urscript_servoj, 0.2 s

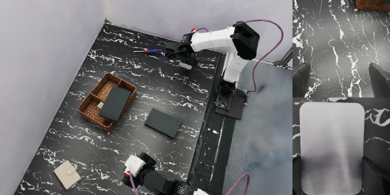R joints -1 88 54 -62 42 98, 233 -396 80, -8 -67 -74, -99 13 -1, 67. L joints -4 53 36 -5 17 -4, 313 233 193, 86 -35 -37, -31 -93 18, 72. Camera 193 420 1166, 14 -44 -89, -95 -31 0
servoj([-0.0108, 1.5284, 0.9366, -1.0746, 0.7255, 1.7162]) # right
rq_move(65) # right
servoj([-0.0772, 0.9206, 0.6295, -0.0957, 0.2929, -0.0614]) # left
rq_move(52) # left

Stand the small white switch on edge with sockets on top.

servoj([0.0634, 1.4239, 1.0150, -1.1617, 0.5745, 1.5377]) # right
rq_move(181) # right
servoj([-0.0393, 0.9576, 0.5592, 0.1048, 0.5636, 0.1164]) # left
rq_move(78) # left
